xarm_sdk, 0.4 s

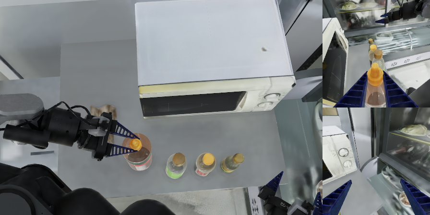R 441 -220 243, 96 15 -24, 16 -99 4, 103. L 228 179 284, 49 -80 -35, -85 -53 0, 31. Camera 138 9 1124, 24 21 -95, 66 -76 0
right.set_servo_cartesian([440.8, -219.8, 243.3, 169.9, -76.0, 19.0])
right.set_gripper_position(850)
left.set_servo_cartesian([228.4, 179.2, 283.8, -179.8, -69.8, -58.5])
left.set_gripper_position(256)

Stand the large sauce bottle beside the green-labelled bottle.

left.set_servo_cartesian([219.4, 130.3, 254.1, -180.1, -69.8, -64.7])
left.set_gripper_position(0)
